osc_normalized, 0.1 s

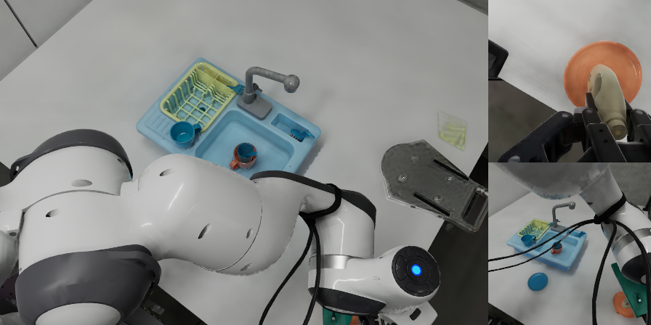R 460 -497 120, 1 0 -100, 85 53 0, 25. Camera 234 -368 1066, 34 23 -91, 57 -82 0

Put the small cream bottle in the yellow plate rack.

[0.035, 0.089, 0.051, -0.003, 0.002, 0.045, 1.00]
